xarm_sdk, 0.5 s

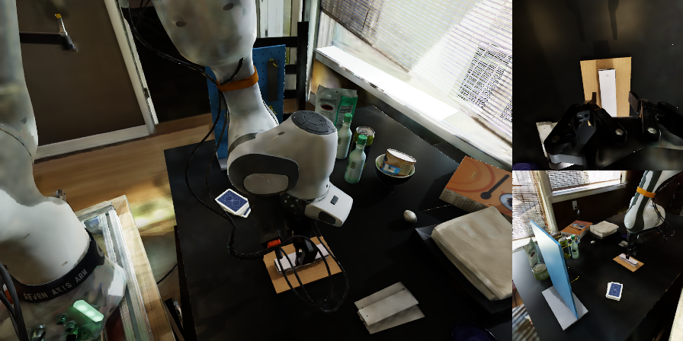R 417 -116 62, -1 2 -100, 27 96 2, 62. Camera 160 -400 626, 37 66 -65, 86 -51 -2
arm.set_servo_cartesian([416.8, -115.9, 62.2, 179.0, -1.0, 164.3])
arm.set_gripper_position(599)

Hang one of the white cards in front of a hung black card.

arm.set_servo_cartesian([414.7, -117.8, 42.8, 180.2, -0.3, 167.5])
arm.set_gripper_position(597)
